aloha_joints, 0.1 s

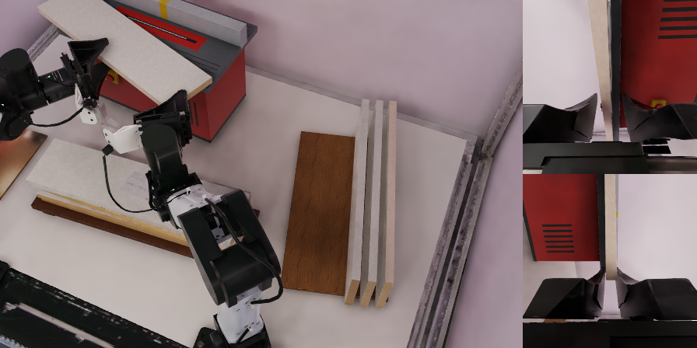R joints 46 86 40 44 18 -89, 364 -49 243, 88 48 -2, 2 1 100, 15. L joints -14 90 41 48 28 91, 439 147 236, 74 -67 -1, 0 1 -100, 46. Camera -309 -439 1073, 55 18 -82, 31 -95 0
[-0.253, 1.571, 0.709, 0.833, 0.494, 1.590, 0.57, 0.801, 1.500, 0.699, 0.775, 0.310, -1.554, 0.19]

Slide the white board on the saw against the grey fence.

[-0.253, 1.571, 0.709, 0.833, 0.494, 1.590, 0.57, 0.809, 1.482, 0.683, 0.784, 0.350, -1.555, 0.54]
